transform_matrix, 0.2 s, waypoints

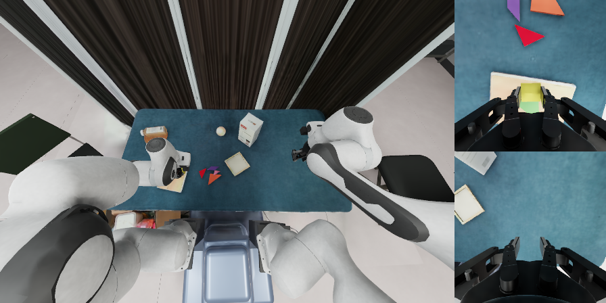R 358 -336 244, 0 0 -100, 6 -100 0, 36. L 329 266 83, 0 0 -100, -100 -4 0, 33. Camera 104 2 879, 40 1 -92, 3 -100 0
right matrix: 0.998 0.063 0.000 0.358 0.063 -0.998 0.000 -0.336 0.000 0.000 -1.000 0.244; gripper: 0.036
left matrix: 0.037 -0.999 0.001 0.329 -0.999 -0.037 -0.001 0.266 0.001 -0.001 -1.000 0.083; gripper: 0.033

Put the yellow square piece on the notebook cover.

left matrix: 0.044 -0.999 0.002 0.321 -0.999 -0.044 0.000 0.290 0.000 -0.002 -1.000 0.086; gripper: 0.000
